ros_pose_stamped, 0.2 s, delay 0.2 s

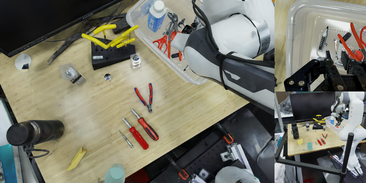R 508 -171 159, -6 -10 -99, 95 29 -9, 27. Camera 433 150 746, 12 -10 -99, -59 -81 0
pose: {position: {x: 0.5079, y: -0.1705, z: 0.1589}, orientation: {x: 0.594, y: 0.802, z: -0.058, w: 0.005}}
gripper: {position: 0.0274}

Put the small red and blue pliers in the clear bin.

pose: {position: {x: 0.4927, y: -0.0993, z: 0.1833}, orientation: {x: 0.528, y: 0.849, z: -0.010, w: -0.005}}
gripper: {position: 0.0273}
